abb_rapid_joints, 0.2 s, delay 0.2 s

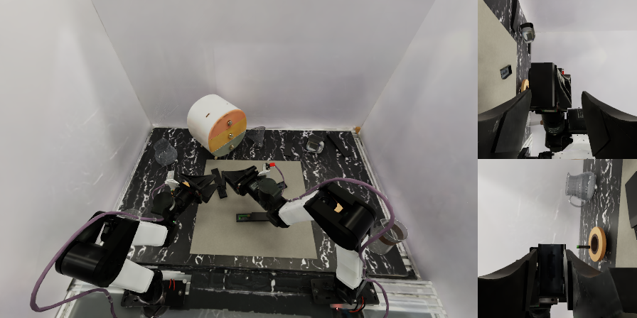R joints 43 113 45 65 4 85, 363 64 161, 78 63 -3, 4 -9 -100, 33. L joints -15 89 16 74 19 -90, 327 122 180, 82 -57 1, -1 0 100, 61. Camera -81 8 817, 62 2 -78, -1 -100 -3
T_ROB_R: MoveAbsJ [43.1,112.5,45.5,65.2,4.4,84.9], vmax, fine, tool0;
T_ROB_R: g_MoveTo 32.8;
T_ROB_L: MoveAbsJ [-15.4,89.0,15.5,74.2,19.2,-90.3], vmax, fine, tool0;
T_ROB_L: g_MoveTo 60.8;

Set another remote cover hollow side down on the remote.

T_ROB_R: MoveAbsJ [43.8,110.2,44.2,66.1,8.4,90.5], vmax, fine, tool0;
T_ROB_R: g_MoveTo 17.7;
T_ROB_L: g_MoveTo 60.2;
